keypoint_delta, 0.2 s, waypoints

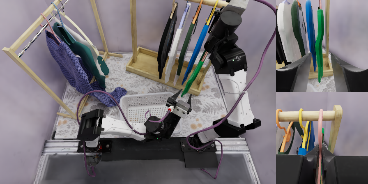R 330 372 549, 48 -8 88, 88 0 -48, 4. L 188 556 324, 50 -38 78, 85 2 -53, 41. Camera 943, -2 86 52, 100 2 0

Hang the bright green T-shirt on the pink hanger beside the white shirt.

R502500493503504499495504503 L500499500505501498497500503
